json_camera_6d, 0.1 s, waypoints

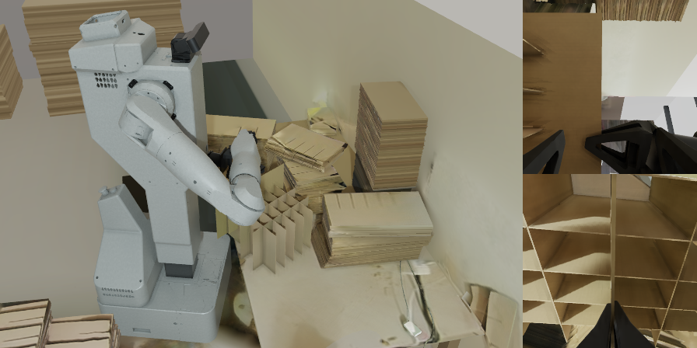R -34 35 1987, 10 76 64, -70 -40 59, 2. L -78 -37 2051, 94 20 -27, 1 -82 -57, 72. Camera 1420, 0 -83 -56
{"right": {"position": [-0.034, 0.035, 1.987], "rotation": [-0.705, 0.509, -0.493, -0.701, -0.399, 0.590], "gripper": 0.002}, "left": {"position": [-0.078, -0.037, 2.051], "rotation": [0.338, -0.533, 0.776, 0.007, -0.823, -0.569], "gripper": 0.072}}

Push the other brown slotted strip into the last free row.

{"right": {"position": [-0.034, 0.052, 1.998], "rotation": [-0.705, 0.515, -0.488, -0.701, -0.400, 0.591], "gripper": 0.000}, "left": {"position": [-0.076, -0.038, 2.050], "rotation": [0.339, -0.531, 0.777, -0.006, -0.827, -0.562], "gripper": 0.072}}
